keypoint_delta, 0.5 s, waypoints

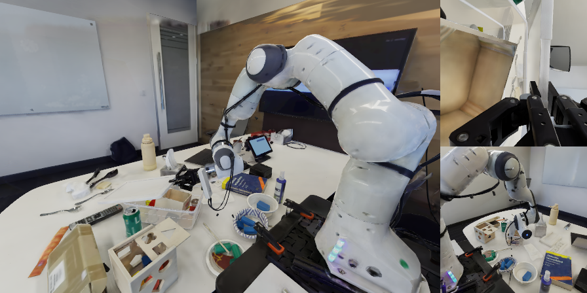R -212 446 723, -96 28 -10, -28 -96 7, 13. Camera 610, 1 34 94, 100 -3 0

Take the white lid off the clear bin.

R416475520502499490507524488
